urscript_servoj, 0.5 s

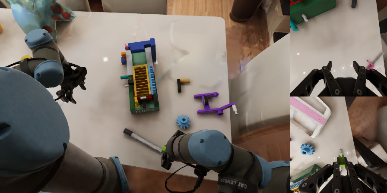R joints -11 -76 -150 -25 86 -173, 217 12 77, 11 29 -95, -94 33 0, 20. L joints -55 -94 -124 -59 92 136, 403 423 71, -14 -7 -99, -97 20 12, 76. Camera 84 12 758, 45 15 -88, 16 -98 -8
servoj([-0.1976, -1.3296, -2.6192, -0.4311, 1.5060, -3.0222]) # right
rq_move(197) # right
servoj([-0.9656, -1.6439, -2.1630, -1.0345, 1.5982, 2.3692]) # left
rq_move(35) # left

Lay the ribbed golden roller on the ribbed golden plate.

rq_move(255) # right
servoj([-0.9574, -1.9976, -1.8594, -0.6760, 1.9591, 2.2816]) # left
rq_move(34) # left
